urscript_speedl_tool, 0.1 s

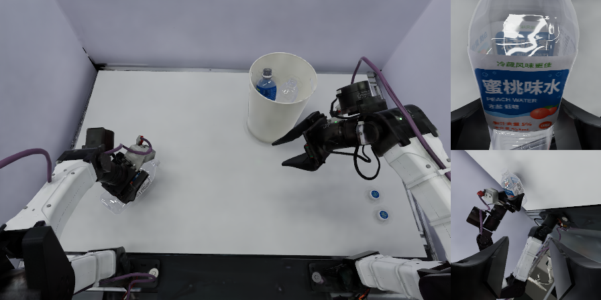R 139 538 279, -60 76 24, 46 57 -68, 49. L -291 746 254, 14 97 19, 80 0 -60, 55. Camera 799, 1 88 47, 100 -1 0

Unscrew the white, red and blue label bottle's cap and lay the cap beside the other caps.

speedl(in_tool([-0.040, 0.032, -0.001, -0.04, -0.38, 0.31]), a=5) # right
rq_move(119) # right
speedl(in_tool([0.087, 0.086, -0.004, -0.21, 0.24, 0.34]), a=5) # left
rq_move(215) # left
